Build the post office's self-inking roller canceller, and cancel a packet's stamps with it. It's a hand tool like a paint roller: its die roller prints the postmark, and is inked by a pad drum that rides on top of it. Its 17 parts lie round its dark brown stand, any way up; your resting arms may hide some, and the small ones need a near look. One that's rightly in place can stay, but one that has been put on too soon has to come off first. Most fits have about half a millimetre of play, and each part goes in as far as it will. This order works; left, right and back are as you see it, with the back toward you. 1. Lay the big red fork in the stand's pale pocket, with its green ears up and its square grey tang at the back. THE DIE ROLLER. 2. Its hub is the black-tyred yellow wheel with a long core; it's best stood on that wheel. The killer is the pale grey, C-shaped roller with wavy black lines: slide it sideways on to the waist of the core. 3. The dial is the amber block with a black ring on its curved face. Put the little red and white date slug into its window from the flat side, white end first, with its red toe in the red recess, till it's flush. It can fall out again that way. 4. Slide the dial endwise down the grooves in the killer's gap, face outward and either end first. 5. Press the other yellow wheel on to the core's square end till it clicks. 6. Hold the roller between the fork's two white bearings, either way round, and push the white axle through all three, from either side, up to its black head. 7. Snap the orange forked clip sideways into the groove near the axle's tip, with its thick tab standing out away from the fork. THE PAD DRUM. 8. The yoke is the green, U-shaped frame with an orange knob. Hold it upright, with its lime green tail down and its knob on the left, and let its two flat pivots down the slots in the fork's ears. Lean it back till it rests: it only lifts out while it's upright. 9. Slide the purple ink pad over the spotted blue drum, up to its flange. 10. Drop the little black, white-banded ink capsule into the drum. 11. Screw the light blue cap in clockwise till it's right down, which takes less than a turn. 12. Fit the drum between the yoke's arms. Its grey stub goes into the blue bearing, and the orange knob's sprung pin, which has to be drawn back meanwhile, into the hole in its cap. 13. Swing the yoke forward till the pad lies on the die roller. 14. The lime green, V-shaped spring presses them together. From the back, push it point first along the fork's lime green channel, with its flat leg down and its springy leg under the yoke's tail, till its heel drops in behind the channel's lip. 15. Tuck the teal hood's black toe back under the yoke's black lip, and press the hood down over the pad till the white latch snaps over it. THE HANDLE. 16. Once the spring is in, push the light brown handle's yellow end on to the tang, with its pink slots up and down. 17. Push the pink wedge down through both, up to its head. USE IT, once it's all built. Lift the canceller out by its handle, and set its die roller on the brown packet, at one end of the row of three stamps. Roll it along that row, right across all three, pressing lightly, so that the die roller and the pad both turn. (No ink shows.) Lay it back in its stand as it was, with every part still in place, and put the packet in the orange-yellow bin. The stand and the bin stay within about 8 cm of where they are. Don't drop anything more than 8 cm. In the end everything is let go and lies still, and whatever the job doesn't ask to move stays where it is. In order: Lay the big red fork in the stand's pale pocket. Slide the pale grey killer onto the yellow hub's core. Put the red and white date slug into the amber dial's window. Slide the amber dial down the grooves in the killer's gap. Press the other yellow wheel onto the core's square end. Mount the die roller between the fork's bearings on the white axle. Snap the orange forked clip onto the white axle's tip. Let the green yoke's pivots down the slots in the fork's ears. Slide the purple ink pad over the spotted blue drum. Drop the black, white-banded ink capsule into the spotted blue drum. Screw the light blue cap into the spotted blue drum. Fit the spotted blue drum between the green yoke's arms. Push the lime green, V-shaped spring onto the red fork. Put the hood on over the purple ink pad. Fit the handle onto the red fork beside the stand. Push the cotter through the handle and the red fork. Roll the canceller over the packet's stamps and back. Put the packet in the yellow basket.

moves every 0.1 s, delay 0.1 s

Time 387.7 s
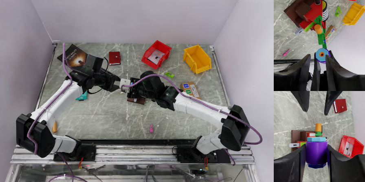C559 R502691371436553556517440578040 L488690375546575548534435568032

L502519515494484498500
L502516514497487500500
L504515514498490500500
L503515512499492502500
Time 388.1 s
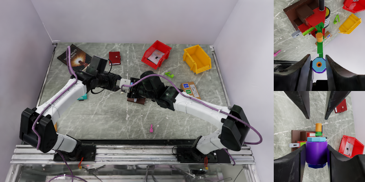C559 R502691371436553556518440578040 L489694377543577548523440576032

L502514510500494503500
L501512509501495503500
L502512509502496504500
L502513509502497504500
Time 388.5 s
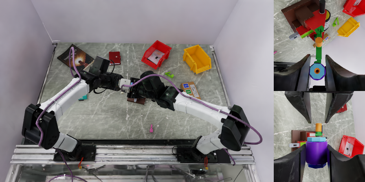C559 R502691371436553556518440578040 L491696379542577548519441578032

L503513509502498504500
L501512507502498504500
L499510506502498504500
L498507504502498504500
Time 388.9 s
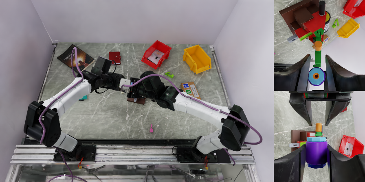C559 R502691371436553556518440578040 L492698380542577548519441579032

L498506504502498504500
L497506503502498505500
L497507503502498505500
L497506503502498504500
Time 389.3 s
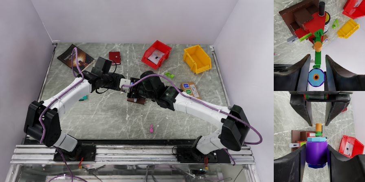C559 R502691371436553556518440578040 L492698381541577549519441578032

L498505502501499503500
L498503502
hold
hold
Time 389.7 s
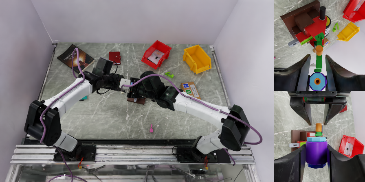C559 R502691371436553556518440578040 L491700381538578550520441578032

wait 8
L504502502
L506505503
L507507505
L507506505499500500500
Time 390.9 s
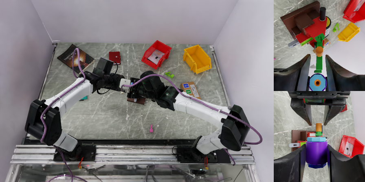C559 R502691371436553556517440578040 L492701382538578549520441578032

L506505505
L506505505
L507503506
L508501507
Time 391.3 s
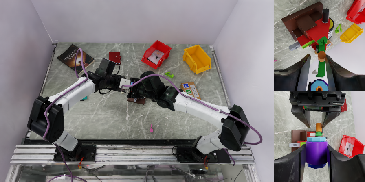C559 R502691371436553556517440578040 L494704382538579548522442579032

L506500506
L504498505
L502496505501498498500
L501495504501497498500
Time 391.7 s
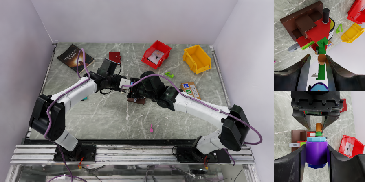C559 R502691371436553556517440578040 L495705383539579548522442578032

L501496504501497499500
L501497503
L501497502
L500497502
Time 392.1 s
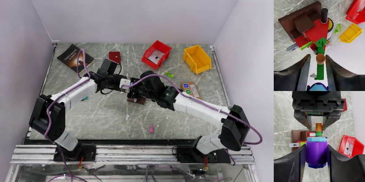C559 R502691371436553556517440578040 L495705383538579549521442579032

L500497502
L500497501
L500497501
L500497501
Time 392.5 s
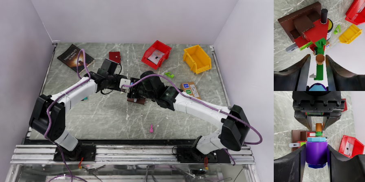C559 R502691371436553556517440578040 L495705383538579549520442579032

L500497501
L500497501
L501498501
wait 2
L500501499500501500468
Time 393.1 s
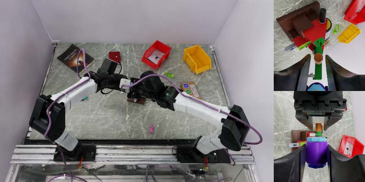C559 R502691371436553556517440578040 L495704384538578549519441578032

L500500499500501500468
L500500499500501500480
L500501499500501500485
L500501499500501500486
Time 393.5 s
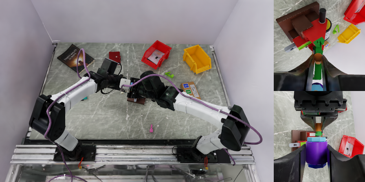C559 R502691371436553556517440578040 L495704384538578550519441578015

L500501499500501500485
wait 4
R501504504497500501490 L496501500
R502508508495500503490 L493501501
R503513512495500503490 L490501501
R502518513495500502490 L488501501
R498521510497499501490 L489501501
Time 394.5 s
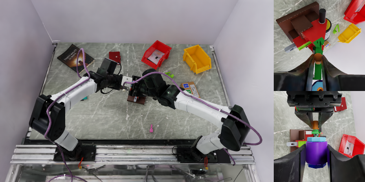C559 R504691375436553556520441579040 L494704384538578549521441578015

R496524508497499500490 L491501500
R497524506 L493501499
R499522504 L494501498
R500523504 L494501499
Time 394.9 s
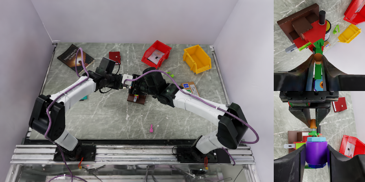C559 R503693377435552555521442579040 L493704385539578549521441578015

R501525504498499499490 L495501498
R501528505497499498490 L496501498
R502530505497499498490 L497501498
R501526503497499498490 L498501498
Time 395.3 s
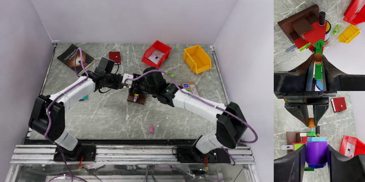C559 R503695379435552555522443579040 L493704385539578549520441578015

R501523501498498498490 L499501498
R501520499498498498490 L499501498
R501520499498498498490 L499501498
R501520499498499497490 L499501498
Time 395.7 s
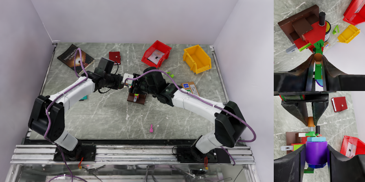C559 R503695379434551555522443579040 L492704385539578550520440578015

R501521499498499497490 L499501498
R501519499498499497490
R501512499
R501504500
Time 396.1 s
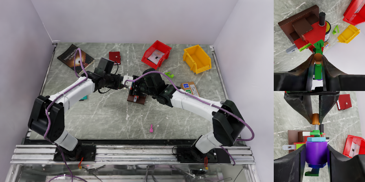C559 R504701378436555553520445581040 L492704385539578550520440578015

R500497501
R499497501
R500498500
hold
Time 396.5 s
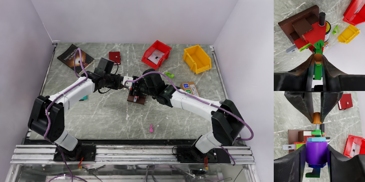C559 R503701379435554553520444580040 L492704385539578550520440578015

hold
R498500500
R496501501
R497503503
R497505505
R498507506
R499508506
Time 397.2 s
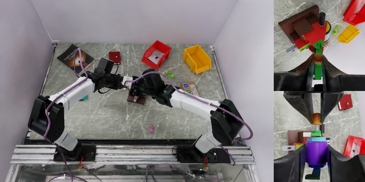C559 R503701379435554553519444580040 L492704385539578550520440578015

R500507505
R500505503
R500504501
R500504501
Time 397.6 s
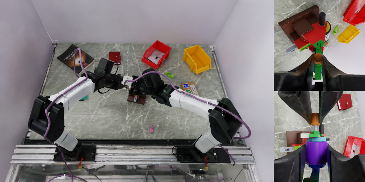C559 R503702381435553554520444580040 L492704385539578550520440578015

R500504500
R500504500
R500504500
R500504500
R500502500
hold
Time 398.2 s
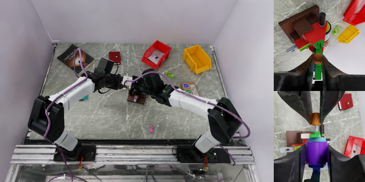C559 R503703381435554553520444580040 L492704385538578550520440578015

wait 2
L503501499
L506501499
L506501499
L505501500500500500515
L505500500500500500515
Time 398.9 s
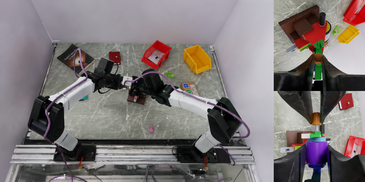C559 R503703381435554553520444580040 L492704384538578550520441578015

L505500500500500500514
L506498503
L506497504
L506497504
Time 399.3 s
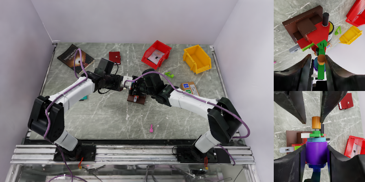C559 R503703381435554554520444580040 L492705383537579548520443579029

L506497504
L505497504
L504497504
L503497504
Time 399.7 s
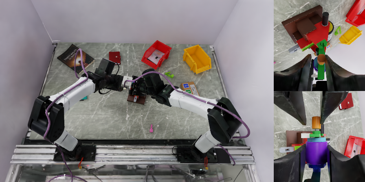C559 R503703381435554554520444580040 L493705383537579548521442579029

L502497505
L501497505
L501498504
L501499503
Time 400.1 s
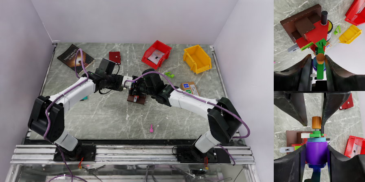C559 R503703381435554554520444580040 L493704384538578549520441578029

L500499502
L500500502
hold
hold
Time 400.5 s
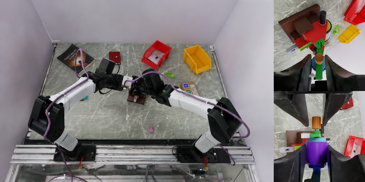C559 R503703381435554554520444580040 L493704384538578549520441578029

hold
L500498501
L500498501
R502500500501500499490 L500498501
R503500499 L500498501
R505500499501501498490 L500498501
R507500498 L500498501
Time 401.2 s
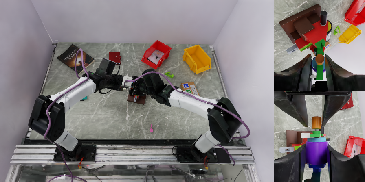C559 R503703381435554554519444580040 L493705384538578549520441578029

R507500498 L500498501
R507500499
R506500498
R506500498
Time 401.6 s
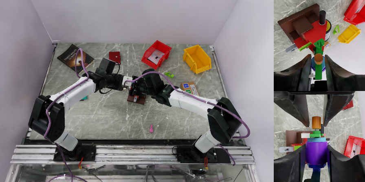C559 R503703381435554554519443580040 L493704384538578550520441578029

R506500498
R507500498
R506500498
R504500499
R502500500
hold
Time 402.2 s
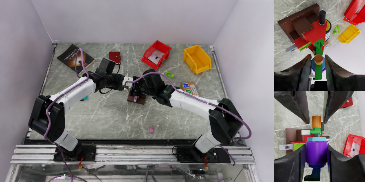C559 R504703380436555554519443580040 L493704384538578550520441578029

hold
R500501499500500499514
R500501499500500499514
R501500499500500499513
R501500500
hold
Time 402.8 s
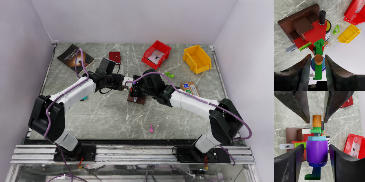C559 R505703380437555554519443580052 L493704384538578550520441578029

hold
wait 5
R503494495 L499500499500500500492
R507487489 L499500499500500500492
R512481483 L500500499500500500493
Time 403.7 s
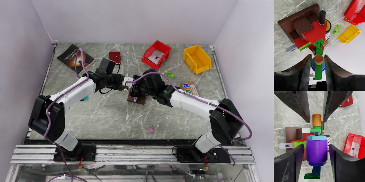C559 R506703380437556554519443580052 L493704384538578550520441578022

R513477480
R514479477
R514485477
R514489477497500498500
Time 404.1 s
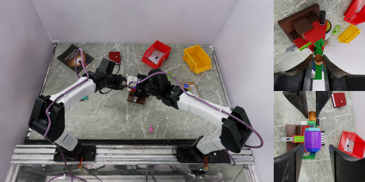C559 R509692375436552556520441578052 L493704384538578550520441578021

R515490477497500498500
R522490478495503499500
R529490479493507500500
R539497485489513502500 L502498505495499502500
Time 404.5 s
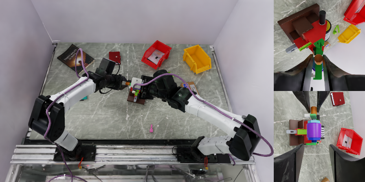C559 R515687369436552556520441578052 L493704384538578550520441578021

R546504491486518503500 L505494511492499505500
R539511496486517502500 L506494512491499505500
R541518500484519502500 L506499514488498507500
R541521501483520503500 L504507511485498509500
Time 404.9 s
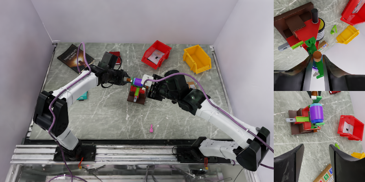C559 R526684367442554561533447578052 L496700389537581546521444580021

R533519501485516503500 L502510507486498508500
R536518501485518505500 L500514508485498509500
R535517501485518506500 L498517505483498511500
R528516500487515505500 L498514505486498509500
